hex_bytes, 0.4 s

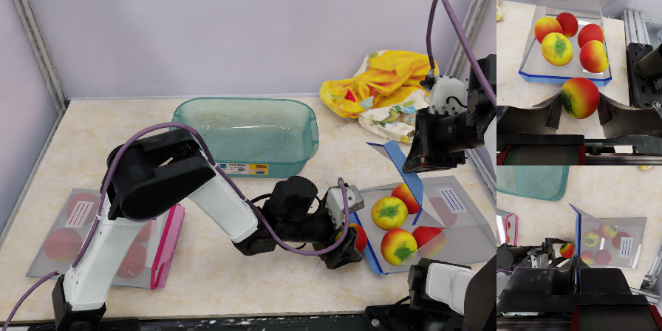R 292 528 550, -30 75 59, 95 24 19, 4. L 209 709 510, 93 33 19, 22 -5 -97, 66. Camera 750, 0 69 72, 100 0 0

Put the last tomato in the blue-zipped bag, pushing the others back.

7FE8047FE7EB7E3808FFF78481AAA97CE88E82CB27
